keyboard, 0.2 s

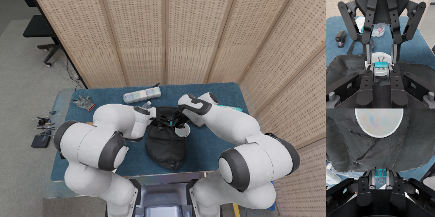R 67 979 474, -57 82 -3, 5 0 -100, 38. L 40 997 474, 82 58 4, 5 0 -100, 23. Camera 1160, 0 86 51, 100 0 0

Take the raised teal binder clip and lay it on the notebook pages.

R> d24 r12 w3 l2 x1 L> x23
